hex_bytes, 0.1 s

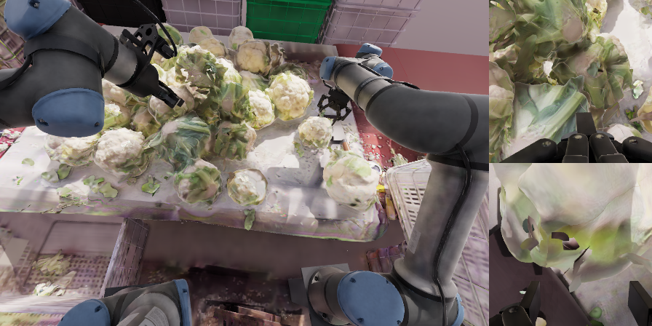R 416 716 646, -22 94 -26, -77 0 64, 70. L -158 413 420, 37 85 37, 71 0 -70, 0. Camera 757, 4 87 49, 100 -5 0

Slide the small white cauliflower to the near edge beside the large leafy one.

81880383380080080034A800800800800800800FE1
